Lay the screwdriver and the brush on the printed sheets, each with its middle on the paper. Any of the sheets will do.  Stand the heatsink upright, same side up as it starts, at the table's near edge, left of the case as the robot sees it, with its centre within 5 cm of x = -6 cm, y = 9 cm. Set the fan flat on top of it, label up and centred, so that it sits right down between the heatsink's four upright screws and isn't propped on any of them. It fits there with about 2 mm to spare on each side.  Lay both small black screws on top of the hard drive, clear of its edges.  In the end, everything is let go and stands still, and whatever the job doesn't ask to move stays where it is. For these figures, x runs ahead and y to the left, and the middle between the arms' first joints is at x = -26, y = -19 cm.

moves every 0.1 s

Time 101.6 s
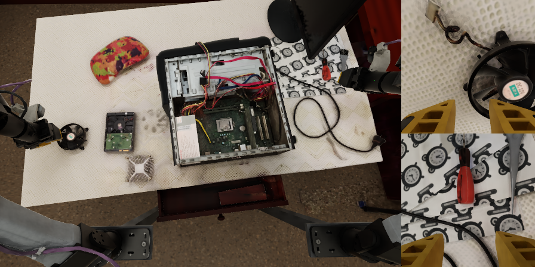C576 R624655336487583554597521492039 L378666285501600499592500540024

L499516499
L499515499
L500515498
L500514498
L500513498
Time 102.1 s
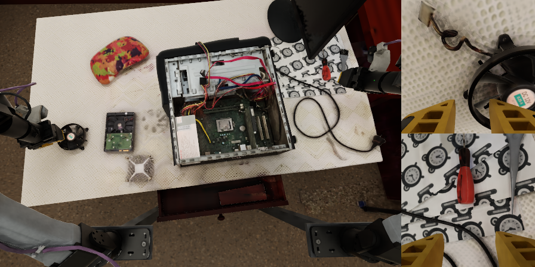C576 R624655336487583554597521492039 L377669285500600499592500539024

L500511498499500499494
L500509498499500499494
L500508498
L500507498
L500507498
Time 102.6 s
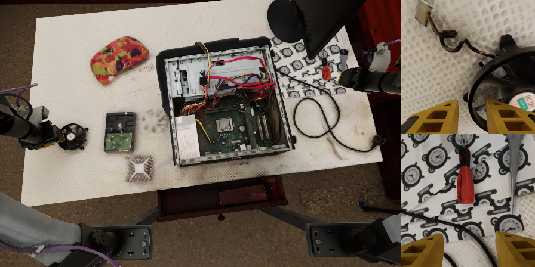C576 R624655336487583554597521492039 L377670285501600499592500539019

L500506498
L500503499500500500491
L500502500500500500491
L499502499500500501495
L499502498
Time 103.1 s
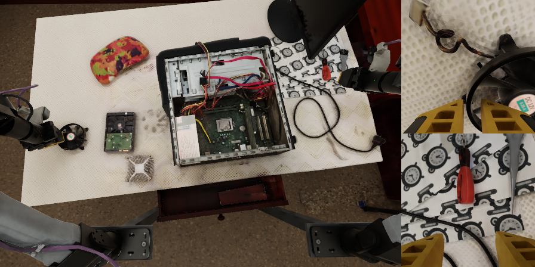C576 R624655336487583554597521492039 L378671285502600499592499539010

L499502499
L500502498
L500502498499500501491
L500502498499500501491
L502502498
L502502498
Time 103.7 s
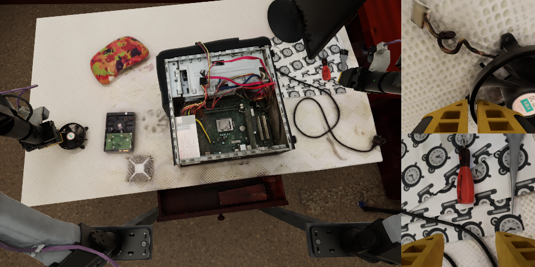C576 R624655336487583554597521492039 L377671285501600499592499539003

L502502498
L502502498
L502502498
L502502498
L503502498
L503502498
L502502498
L502502498
L503502498
L503502498
L503502498
L503502498
L502502498
L502502498
L503490498
L503477498
L510460496502494498498
L516443494505488497498
L527440491507484497498
L533444494510481497498
L537458494511482496498
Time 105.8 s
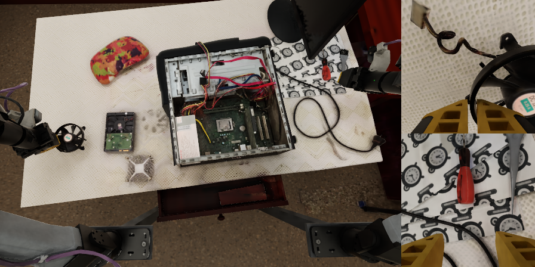C576 R624655336487583554597521492039 L385659279503600502586497551003

L540472495510483496498
L542478499511485497498
L541479502512486499498
L527478509512489500498
L525479510513487500498
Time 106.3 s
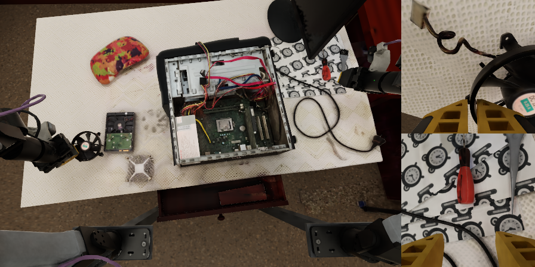C576 R624655336487583554597521492039 L401657271506600506577491563003

L528481508514486500498
L538483503514485499498
L529482507513488499498
L526483510513487499498
L528484509514485499498
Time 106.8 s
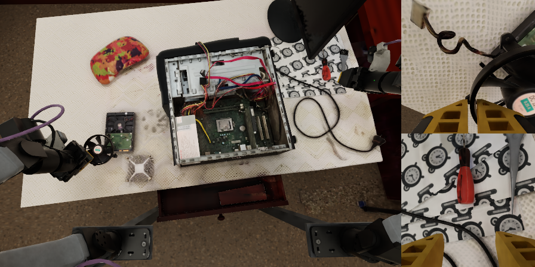C576 R624655336487583554597521492039 L413657267506599512568487572003

L537484504514484499498
L529484506513487498498
L527485508513486498498
L529486508514484498498
L538487503514484498498
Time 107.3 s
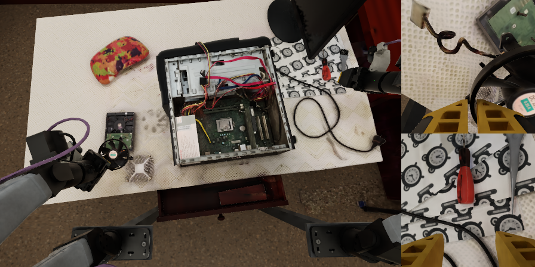C576 R624655336487583554597521492039 L429656261505598521557480580003

L527487506512486498498
L524487507512484498498
L523488507512483499498
L526488503511484499498
L521488504510484499498
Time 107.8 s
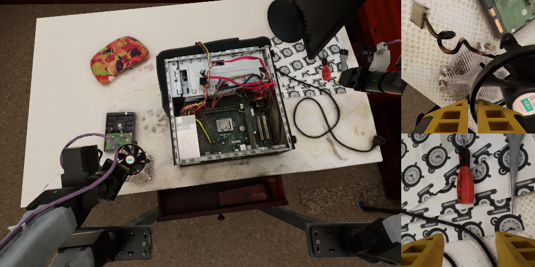C576 R624655336487583554597521492039 L442656257505596528548473584003

L512488508509484500498
L504494505505487501498
L498497504502490501498
L496499503501493501498
L497500503500496502498
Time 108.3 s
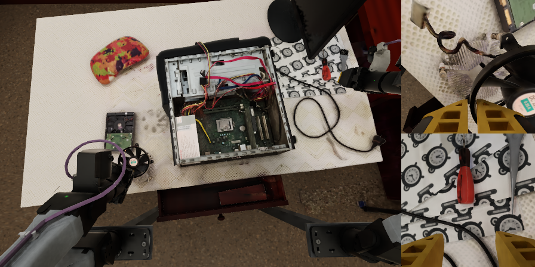C576 R624655336487583554597521492039 L445657255503596526539475588003

L498498505501497502498
L497498506502497502498
L498497506502498502498
L498498505501498502498
L498497505
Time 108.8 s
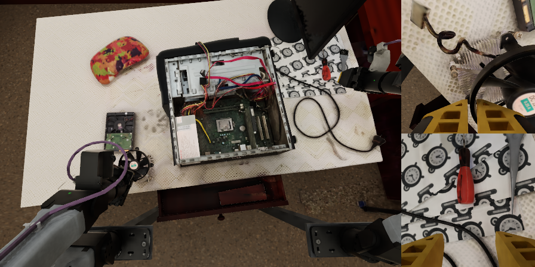C576 R624655336487583554597521492039 L444660252502598521538480590003

L498496508503499502498
L499494510504499501498
L499493510504499501498
L499493510505499501498
L499493510505499501498
